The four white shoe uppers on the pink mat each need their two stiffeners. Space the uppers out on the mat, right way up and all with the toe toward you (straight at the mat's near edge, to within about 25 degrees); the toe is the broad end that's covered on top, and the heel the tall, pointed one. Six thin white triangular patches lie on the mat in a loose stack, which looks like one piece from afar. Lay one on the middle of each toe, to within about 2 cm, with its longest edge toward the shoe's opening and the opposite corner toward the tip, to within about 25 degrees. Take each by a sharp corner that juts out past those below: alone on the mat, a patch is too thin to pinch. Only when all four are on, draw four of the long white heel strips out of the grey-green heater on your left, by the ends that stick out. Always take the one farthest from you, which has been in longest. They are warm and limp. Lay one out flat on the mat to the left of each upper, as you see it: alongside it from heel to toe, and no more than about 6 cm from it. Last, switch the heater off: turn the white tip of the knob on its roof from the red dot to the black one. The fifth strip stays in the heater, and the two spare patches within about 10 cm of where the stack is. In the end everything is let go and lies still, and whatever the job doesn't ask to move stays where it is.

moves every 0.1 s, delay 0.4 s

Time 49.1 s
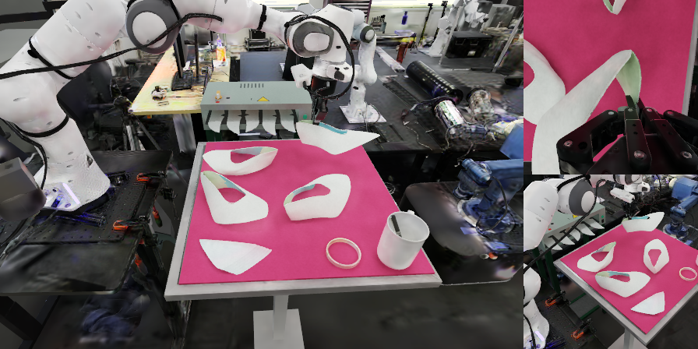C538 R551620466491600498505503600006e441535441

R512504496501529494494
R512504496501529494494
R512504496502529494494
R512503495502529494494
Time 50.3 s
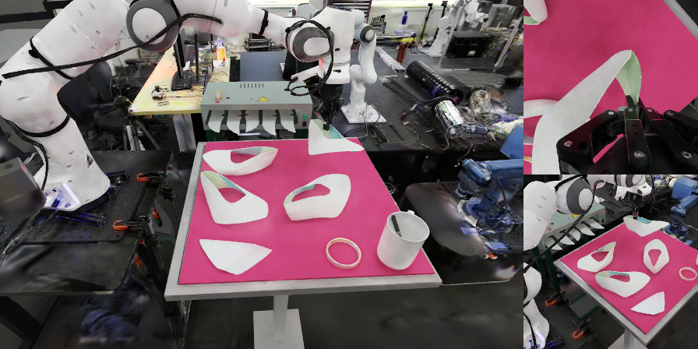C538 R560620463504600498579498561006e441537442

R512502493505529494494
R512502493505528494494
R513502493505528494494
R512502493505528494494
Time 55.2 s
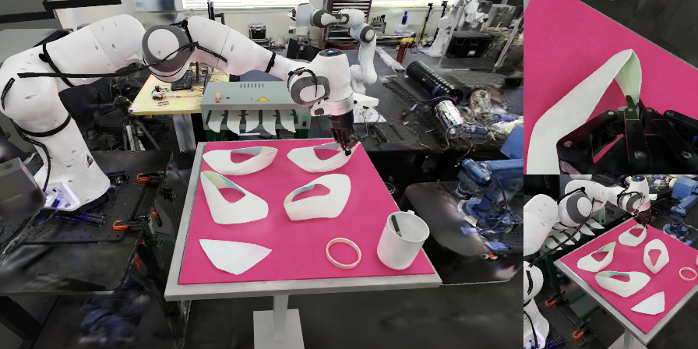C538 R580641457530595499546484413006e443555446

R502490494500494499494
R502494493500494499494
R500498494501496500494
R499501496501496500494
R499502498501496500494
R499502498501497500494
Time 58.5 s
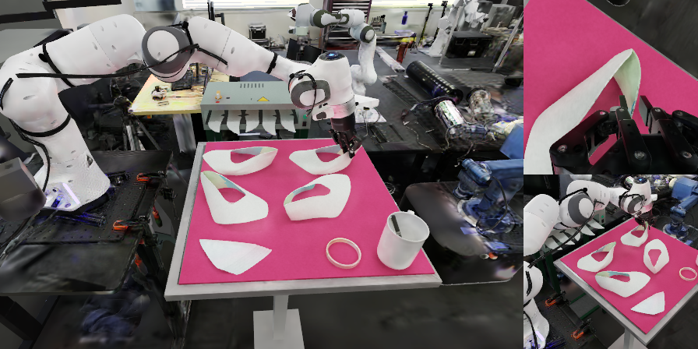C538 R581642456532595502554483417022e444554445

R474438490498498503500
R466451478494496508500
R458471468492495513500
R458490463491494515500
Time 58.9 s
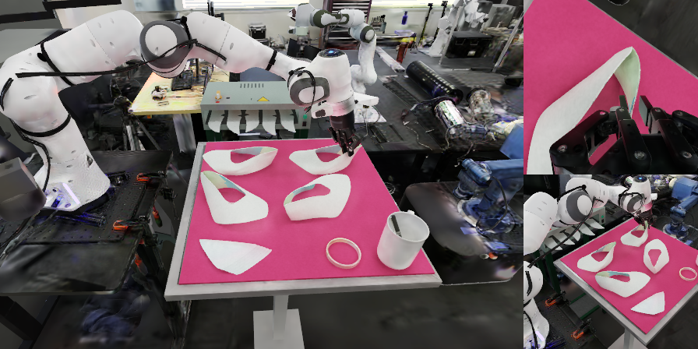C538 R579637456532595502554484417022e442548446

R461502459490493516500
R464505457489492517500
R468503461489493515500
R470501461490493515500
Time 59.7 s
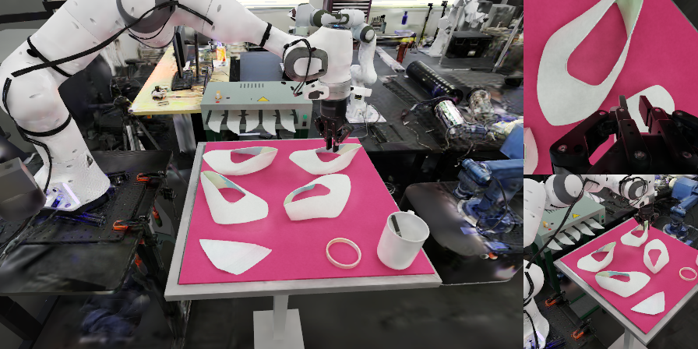C538 R559627440507599491567488427022e437532447

R476497460492493515500
R477497460492493515500
R478497461492492515500
R480498462492493515500
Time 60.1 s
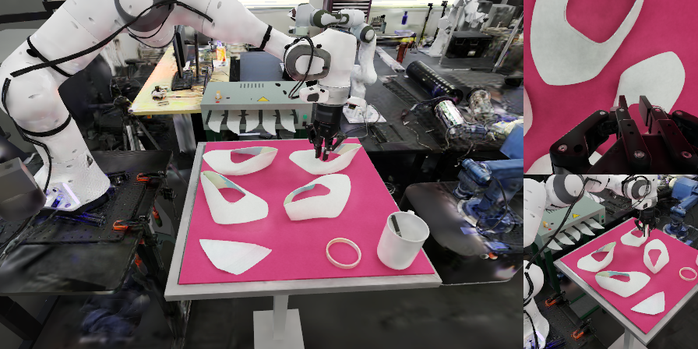C538 R548629430491598484574496433022e438532445

R489498470494495510500
R494498473494495509505
R496499475494495508505
R497500476494496507500
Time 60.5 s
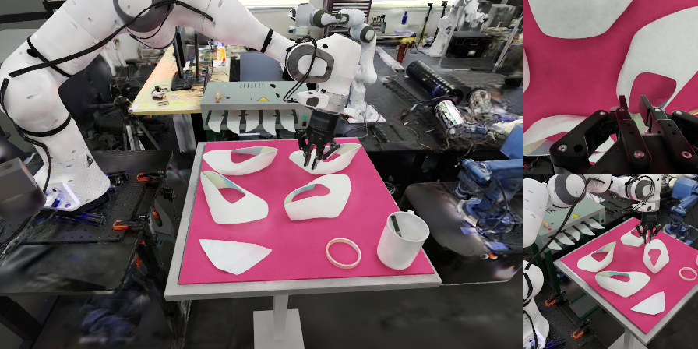C538 R538629420477595478579505439022e438532443

R500501478494496506500
R502500479494497505500
R504500480495497505500
R505499481495497504500
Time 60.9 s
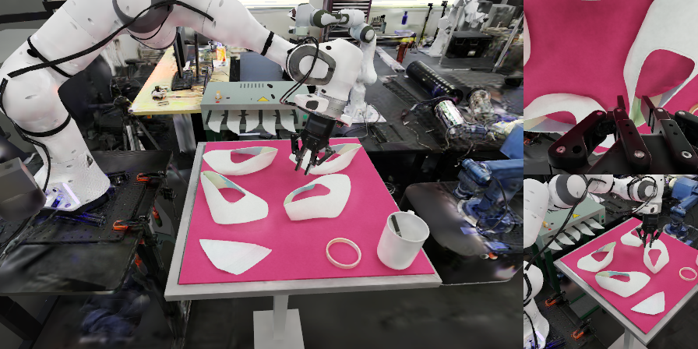C538 R532629415469592475581511442027e439532442

R506499482495497504500
R506499482495498504500
R507499484495498503500
R510499486495498502500
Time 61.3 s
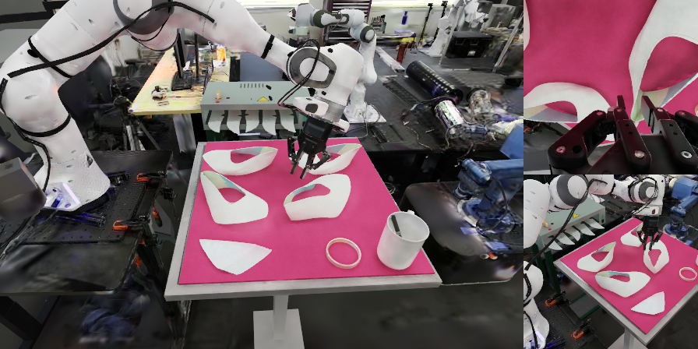C538 R529629412465590473581515444027e439533442

R511499487495498501500
R512499489495499500500
R512499489495499500500
R512498489496499500500
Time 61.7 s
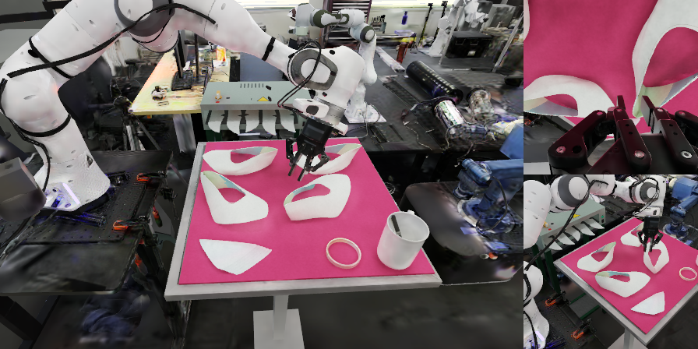C538 R528629411462588472582518445027e440534441

R513498492496499499500
R514497497498498498500
R514494503499498497500
R512492506500498497500
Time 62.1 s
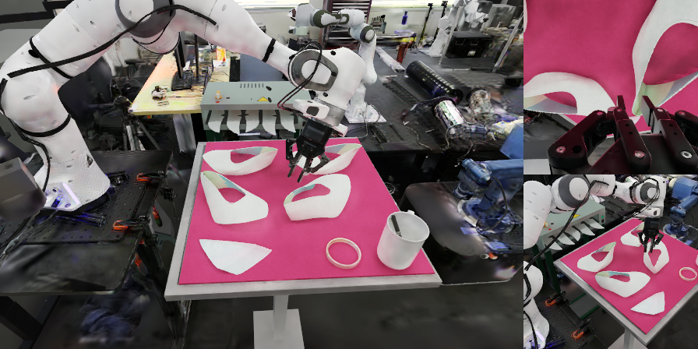C538 R527630409460587471581518444027e441535441

R508492507
R504494504
R500497502
R498500500
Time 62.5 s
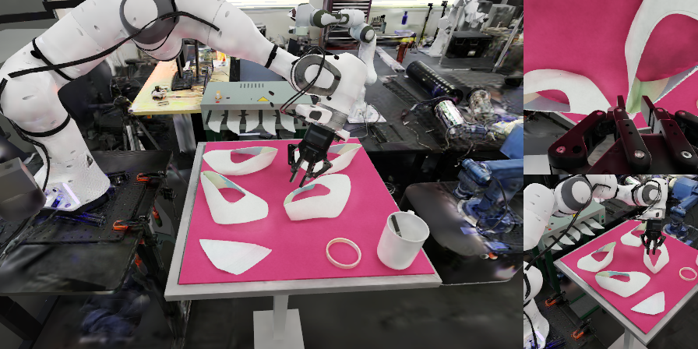C538 R530631407461587468582516445027e442538440

R497500500
R497500500
R497500500
R497501500
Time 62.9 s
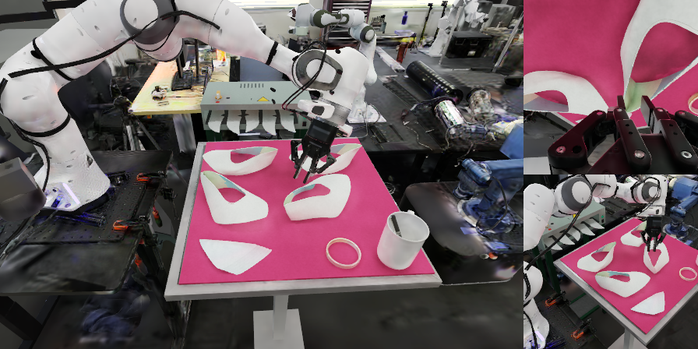C538 R531629408463587468582515445027e442538440

R497501500
R498500501
R498499501
R499499502
R500499502
R500499502
R500499502
hold
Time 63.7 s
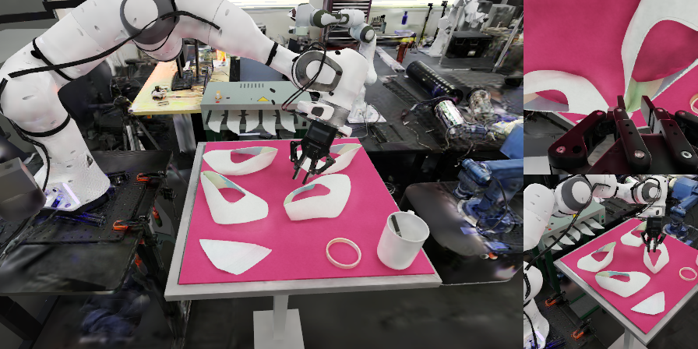C538 R531629407462587468582516445027e442538440

hold
hold
R502502500
R502502499
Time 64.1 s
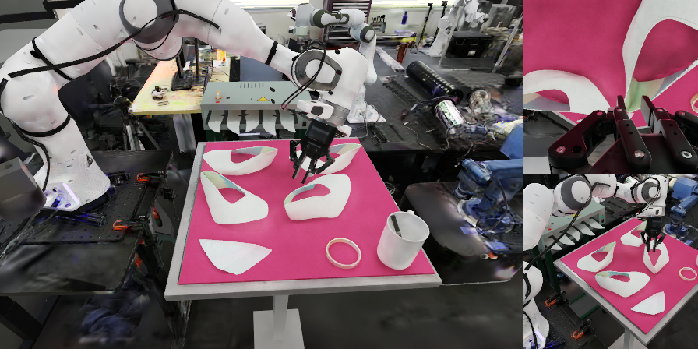C538 R530629408462587468582516445027e441537440

R502501500
hold
hold
hold
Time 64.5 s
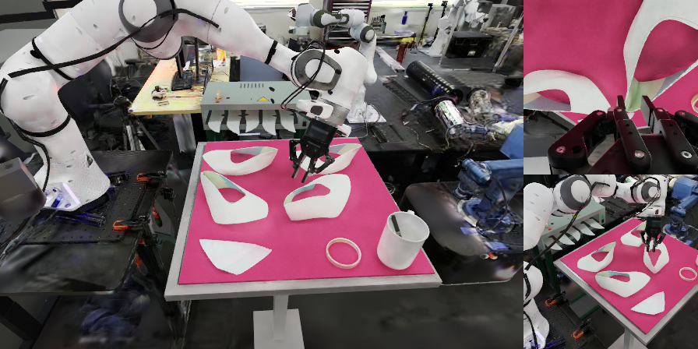C538 R530629408462587468582516445027e441537441

R497509498
R494518496
R488530492
R484538490500501501500
R485534491
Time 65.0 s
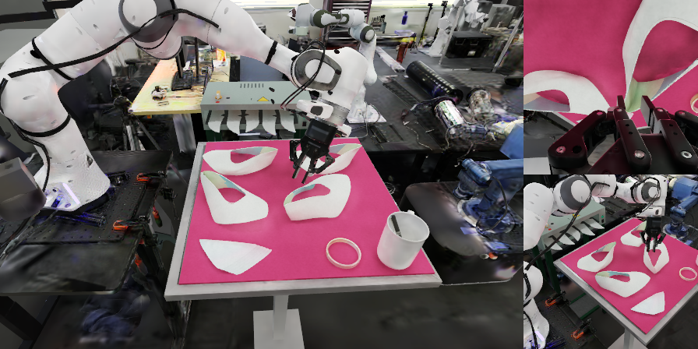C538 R530629408463587468582515445027e441537441

R488528494
R494517497
R498509500
R501505502
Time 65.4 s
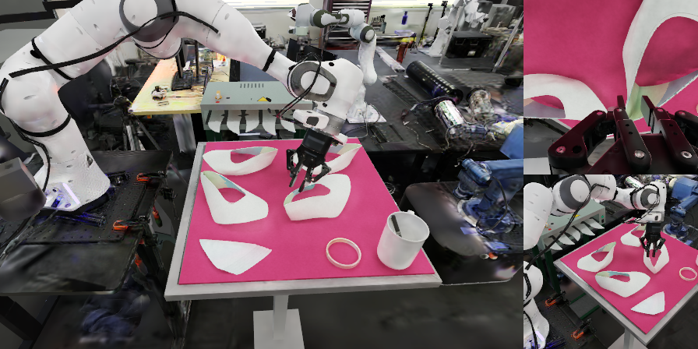C538 R527638405462587468582515445027e441537442

R502504502
R502503502501500499473
R502503502501500499473
R501503501501500500477
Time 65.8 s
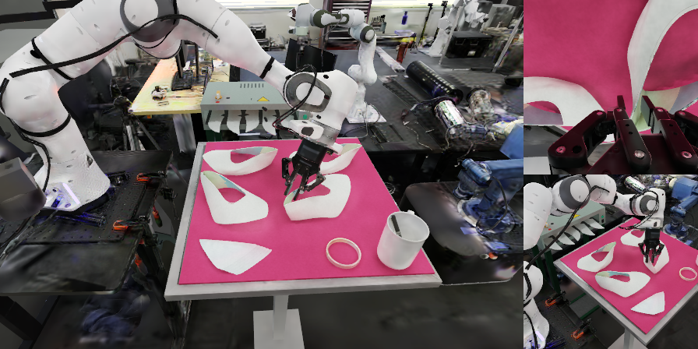C538 R525641403462587468582515445027e441537442

R500502500501500500486
R501502500500500500493
R501502500500500500494
R501502500500500500494
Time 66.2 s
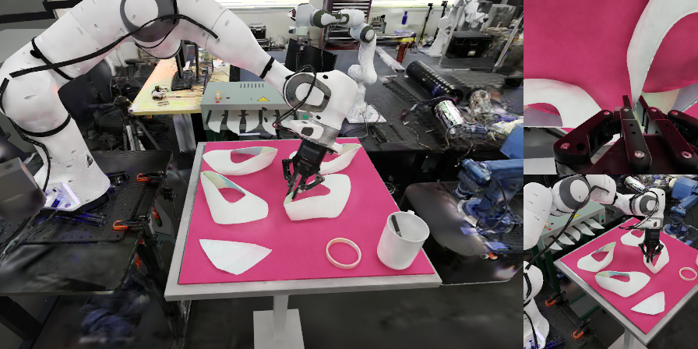C538 R525641404462587468582515445007e441537442

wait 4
R501491500
R501481500
R501463500
R500447500
R498433501
R495426502
R493442501
R492461499
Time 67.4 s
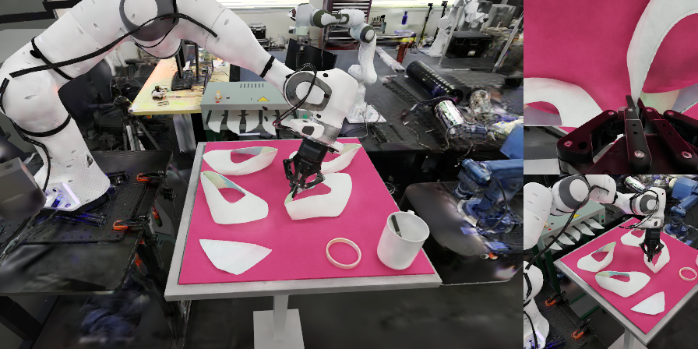C538 R527638403464588468582514445006e440535442

R491477496498500503494
R491487494497500504494
R491489494496500504494
R494490496497500502494
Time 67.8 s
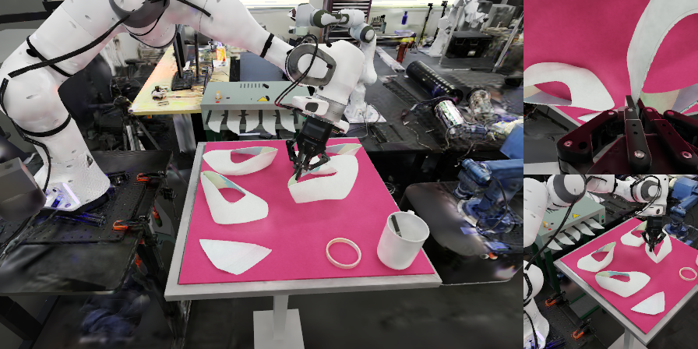C538 R528623405465589471582514445006e438530442

R497491498
R499493501
R499495501
R499497501
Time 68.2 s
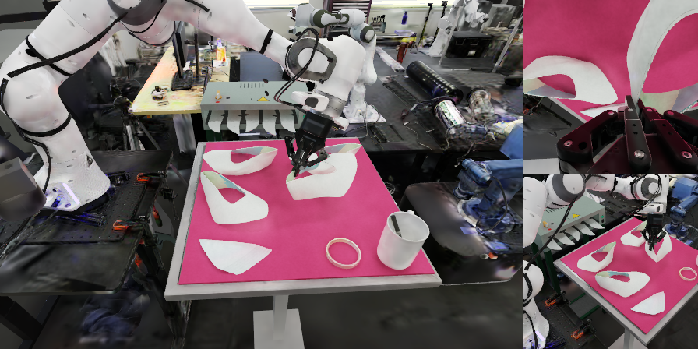C538 R526621404462587469582516445006e437528442

hold
hold
R499502500
R499502500
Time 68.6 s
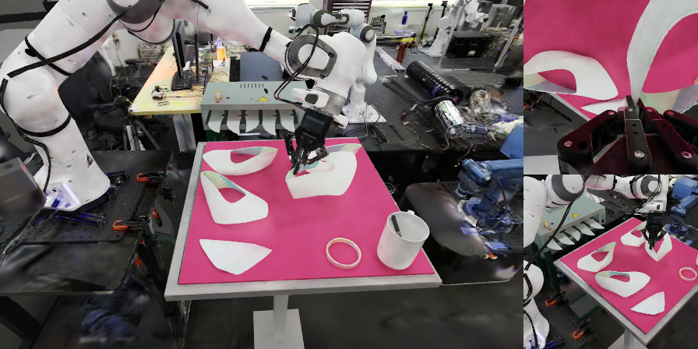C538 R526619404462587468582516445006e437528442

R499502500
R499502501
hold
hold
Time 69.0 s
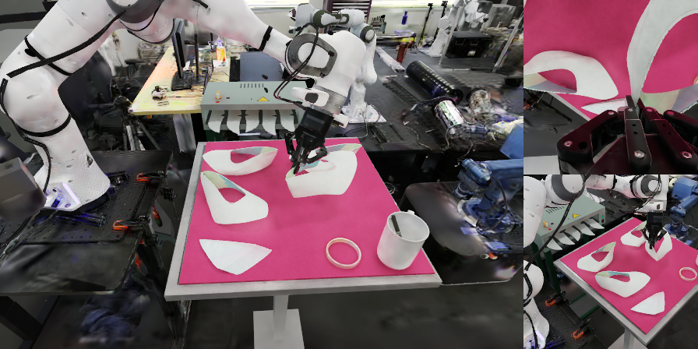C538 R526619404462587468582515445006e437527442

hold
hold
hold
hold
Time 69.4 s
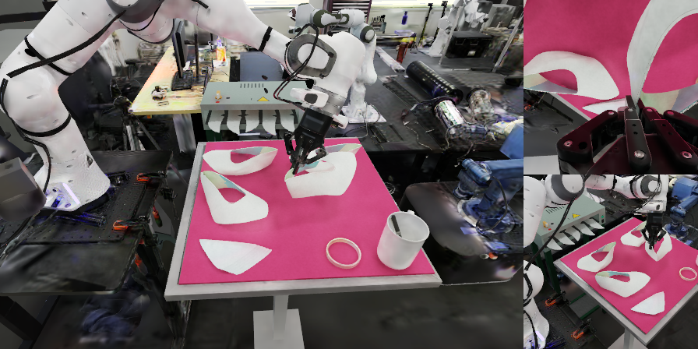C538 R525619404462587468582515444006e437527442

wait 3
R505500499503496500494
R509501498505492500494
R515501497509485499494
R520502496512480499494
R522502495513477499494
R522501495513475499494
R521501495513474499494
R521501496513473499494
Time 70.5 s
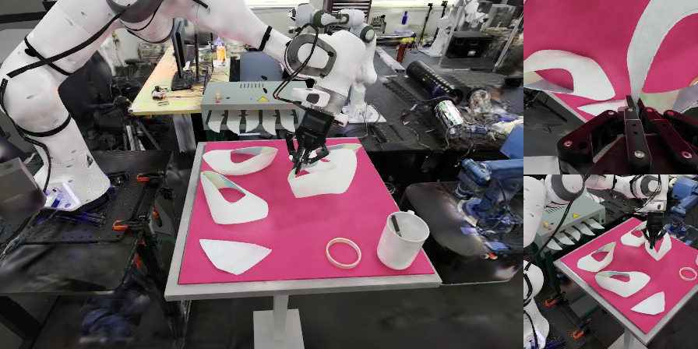C538 R528619404466589469587517454006e437527441

R521502496512473499494
R521502496511473499494
R521502495510473498494
R520502495509472498494
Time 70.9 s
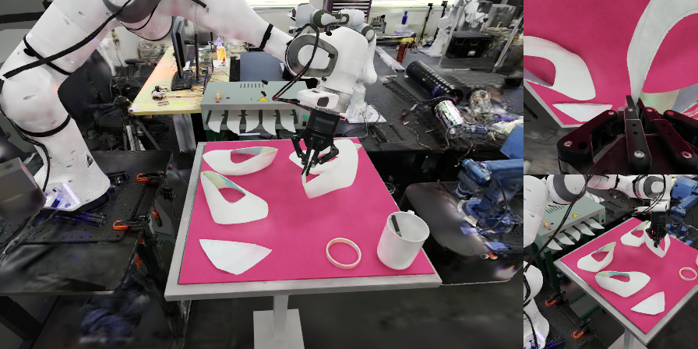C538 R535619402475593472596519478006e437525438

R520502494509472498494
R519502494508472498494
R520502494507472498494
R520502493507472497494
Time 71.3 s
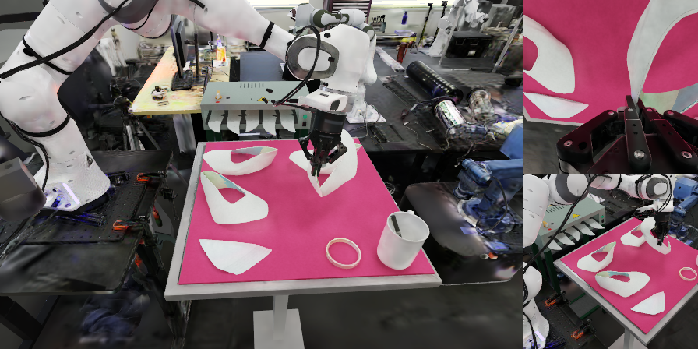C538 R542620402484596476598517504006e437524435

R520503493506472497494
R519503493505472497494
R519503493504472497494
R519503493504472496494
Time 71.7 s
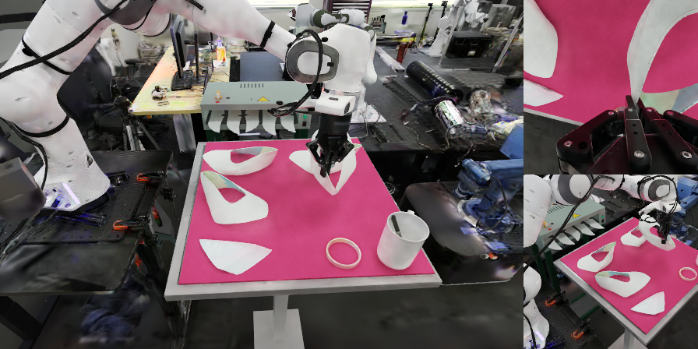C538 R548619401493598480594513531006e437523432

R519503492503472496494
R519503491503472496494
R519503491502472496494
R519504491501472496494
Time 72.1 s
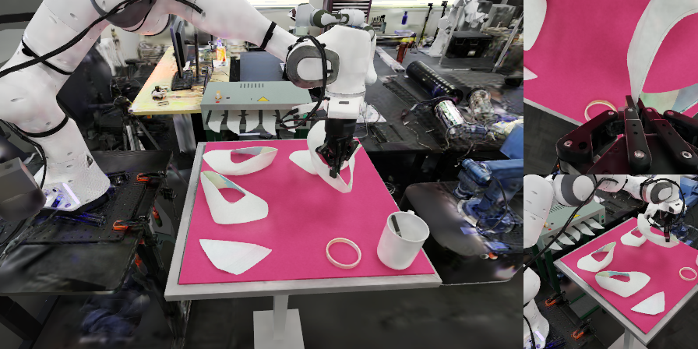C538 R554620400503599483583507555006e438523429

R520504491501472495494
R520504490500472495494
R521504490499472494494
R521504489499472494494
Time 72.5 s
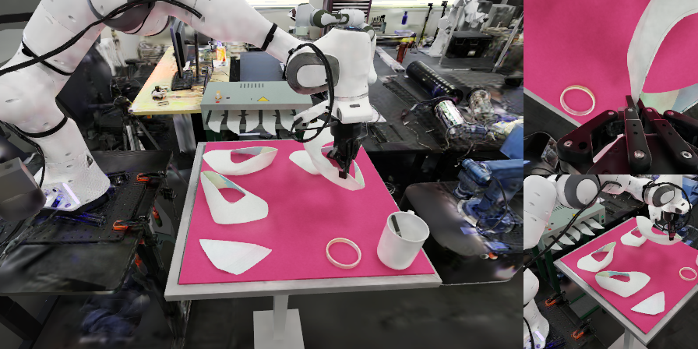C538 R560619399512598487566502575006e438523425

R521505489498473494494
R521506488497473494494
R522507487496473493494
R523508487496473493494
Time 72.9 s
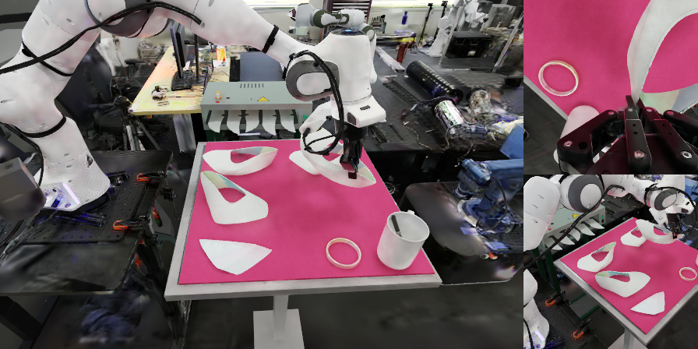C538 R567619399521597491543499590006e439523422

R524510486495474492494
R525512485494474492494
R526512485494474492494
R527512484493474491494
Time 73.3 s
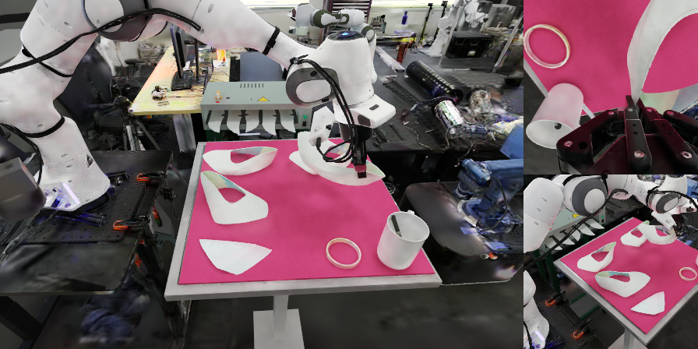C538 R572618398530595496518499598006e439524418

R529512483492475491494
R530513482492475490494
R527528482492479491494
R524541482493482492494
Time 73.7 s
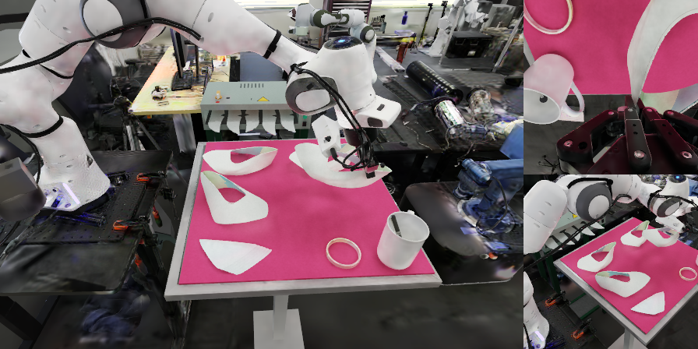C538 R577618398538592500492503600006e440526414

R520546483494487494494
R516547484496491496494
R514543484497495497494
R511537484498497498494
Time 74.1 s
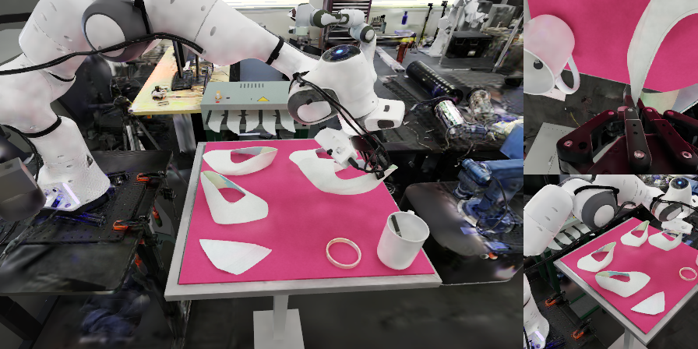C538 R583620397546589504471511595006e441530410

R510531484
R509527484
R508524483
R507523483
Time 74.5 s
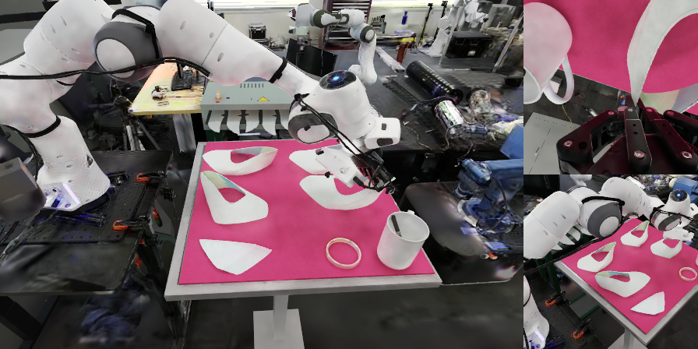C538 R585631397548588505465514593006e444537408

R506523483
R506523483
R506523484
R506521484
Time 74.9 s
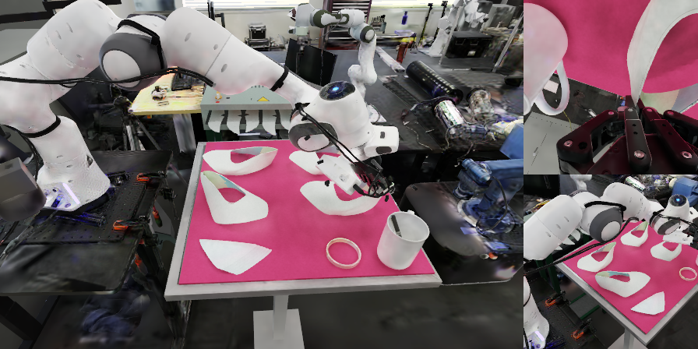C538 R585635397548588505464514592006e445541408

R506518484
R505515484
R505513484
R505513484
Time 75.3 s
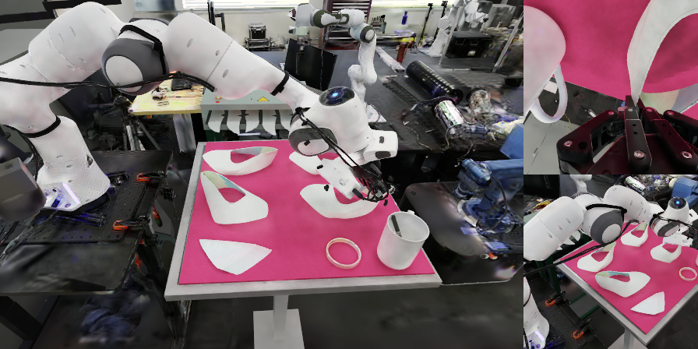C538 R586638397548588505464514592006e445543408

R504513484
R504512486
R504508490
R504502496
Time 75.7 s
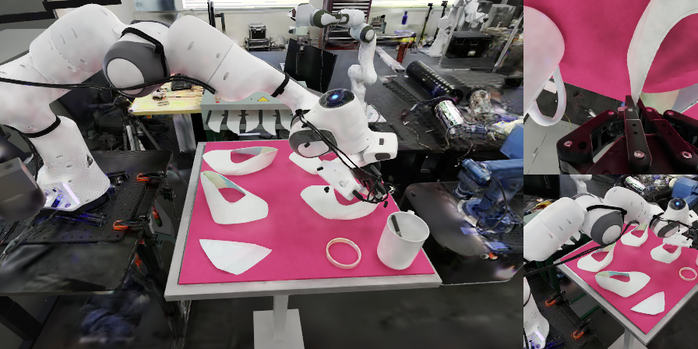C538 R586638396548587505464515592006e446544408

R503498500
R501499502
R500499502
R499499502
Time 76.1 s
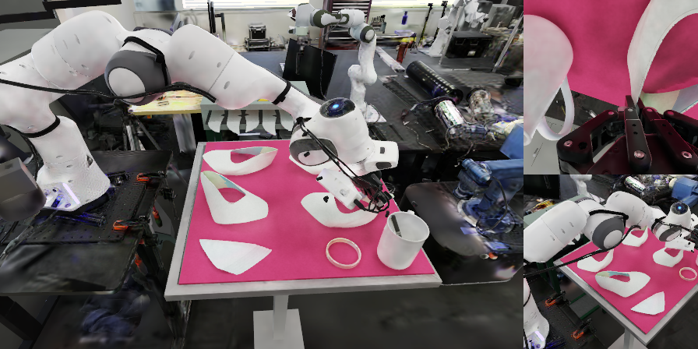C538 R587642392549587504464516592006e446547406

R498499501
R498499501
R498499501
R498499501
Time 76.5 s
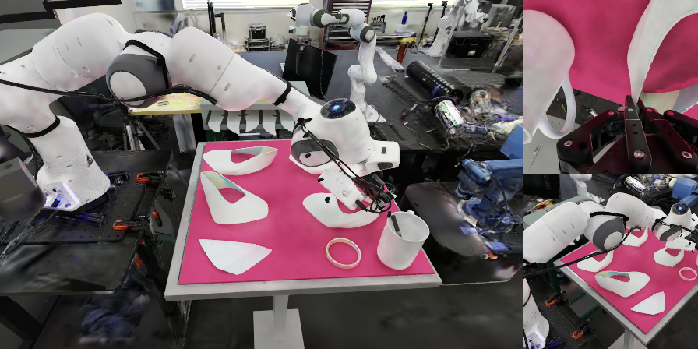C538 R587642393549587504464516592006e446548406

R498499501
hold
R498499500
R498499499
R498499499
R498499499
R498499499
R498499499
R498499499
R498500499500501501516
R498500499500501501516
R498501500500501501515
R498501501500500501506
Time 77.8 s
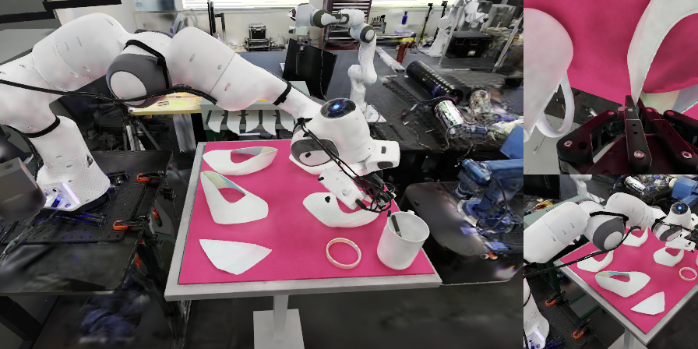C538 R587641393549587504464516592006e446548406

R498501501
R498501501
hold
hold
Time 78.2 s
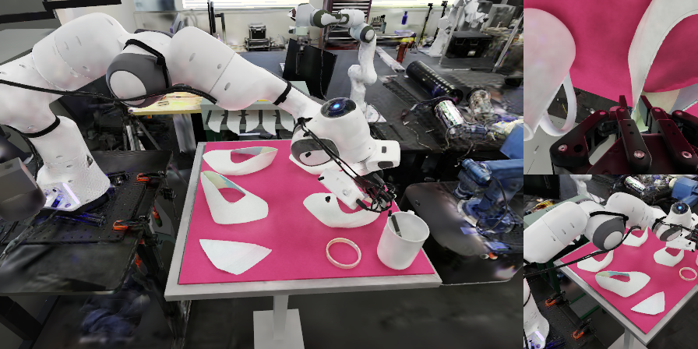C538 R587641393549587504464516592022e446548406

hold
hold
hold
R493488500
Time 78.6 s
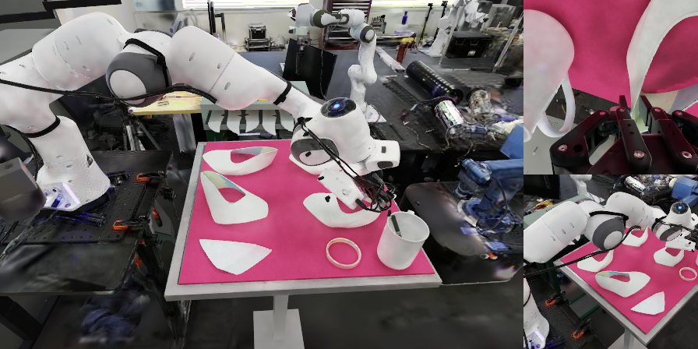C538 R587641393549587504464516592022e446547406

R487475499
R475456499500501500500
R465442498501502501500
R454452502503504503500
R446468507505506506500
R441486512506507508500
R454497512505505507500
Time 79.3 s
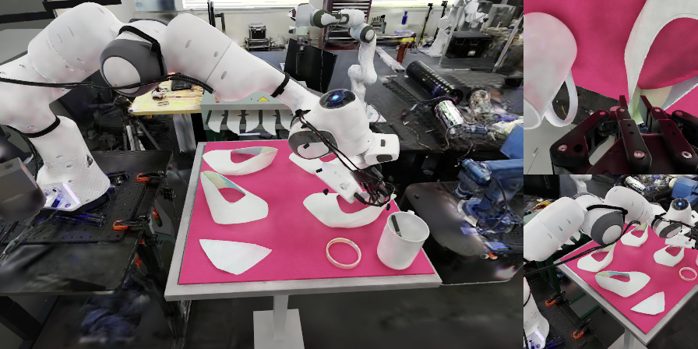C538 R584635393548588504464516592022e444540407

R455501513506506507500
R456501515507506507500
R453500517507508508500
R464497514506506506500
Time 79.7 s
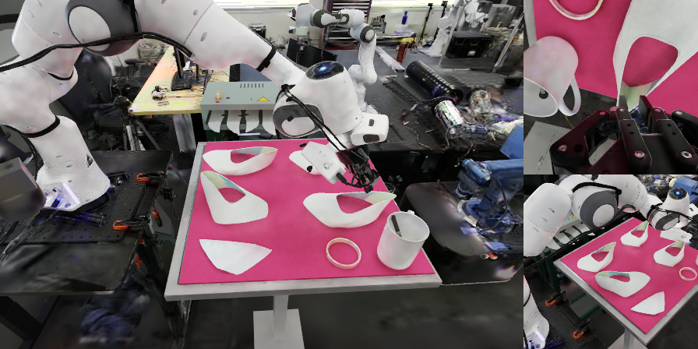C538 R570625394542591504469510595022e437521407

R463495515506506507500
R462495517506507507500
R458496518506508508500
R468496516505506506500
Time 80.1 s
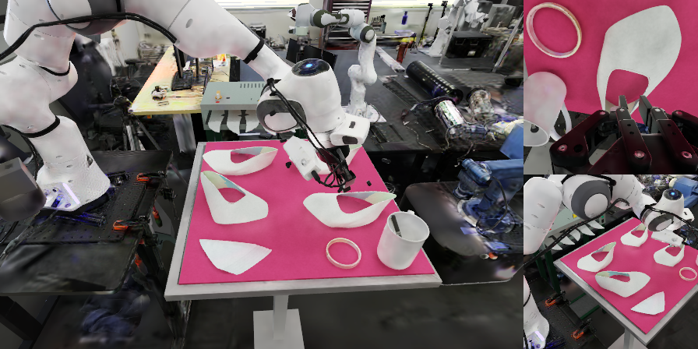C538 R557627397534594506475502597022e431513408

R467496517505506506500
R465496517505506507500
R461496518506507508500
R471495516505506505500
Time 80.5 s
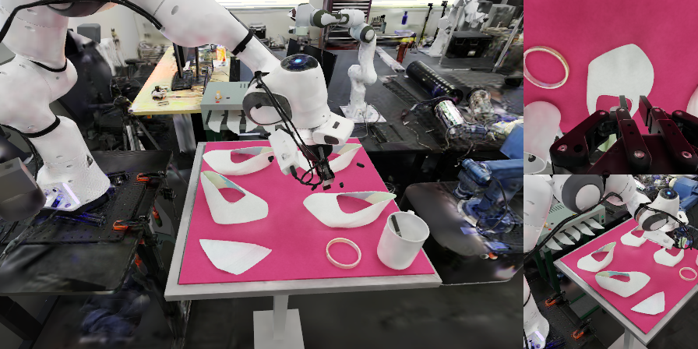C538 R544627400526596509483496598022e426507409

R470494517505506505500
R468495518504507506500
R463495519505508508500
R473494517504506505500
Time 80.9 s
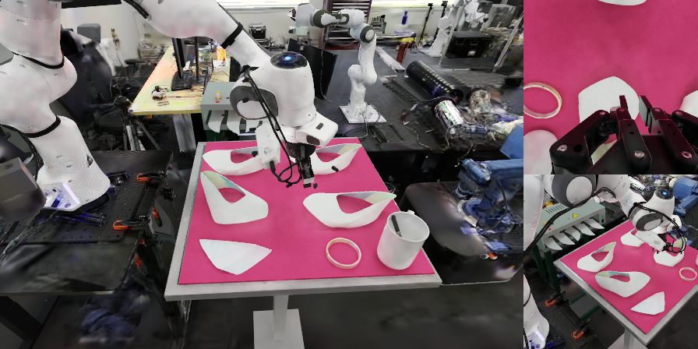C538 R532628404518598511491490599022e422502411

R473494517504506505500
R471494517504507506500
R466495519504508508500
R476494516504506505500
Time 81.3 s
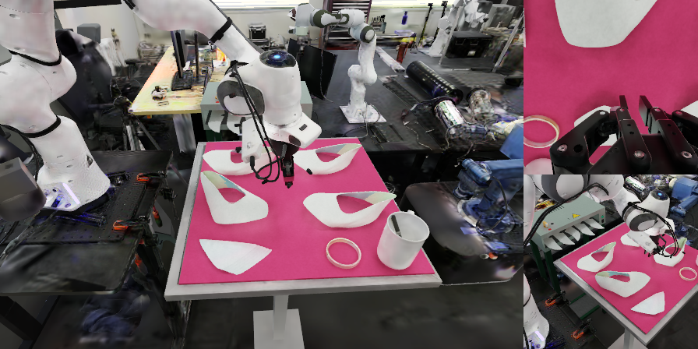C538 R520628407510599514500486599022e417498412

R475493517503506505500
R472493517503507506500
R467494519504508507500
R477494517503506505500
